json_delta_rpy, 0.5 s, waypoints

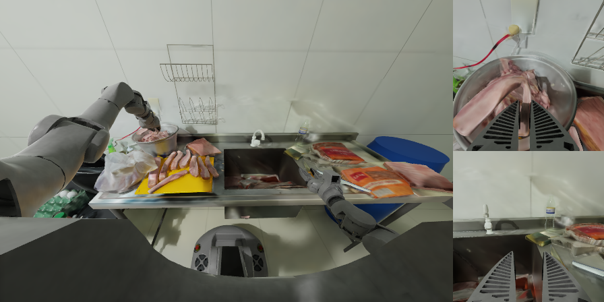R 307 -433 107, 97 -8 -21, -9 -100 0, 54. L 561 501 231, 67 23 -71, 33 -94 1, 19. Base. Camera -227 26 608, 82 0 -57, 0 -100 1

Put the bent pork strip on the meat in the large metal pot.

{"right": {"position": {"x": 0.0, "y": 0.0, "z": 0.2}, "rotation": {"roll": 0.1, "pitch": 0.0, "yaw": 0.0}, "grip": 0.46}, "left": {"position": {"x": 0.0, "y": -0.1, "z": 0.0}, "rotation": {"roll": -0.1, "pitch": 0.0, "yaw": 0.0}, "grip": 0.00}, "base": {"forward": 22.2, "left": 10.2, "turn_left": 0.4}}
